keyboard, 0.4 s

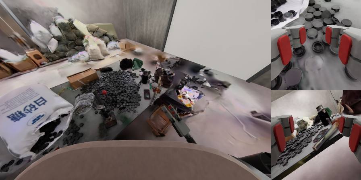R 310 691 379, -39 -10 92, 76 53 38, 106. L -611 778 56, -16 57 81, 98 4 17, 51. Base. Camera 823, -1 75 66, 100 1 0

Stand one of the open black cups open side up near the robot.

L> d1 f4 s2 x1
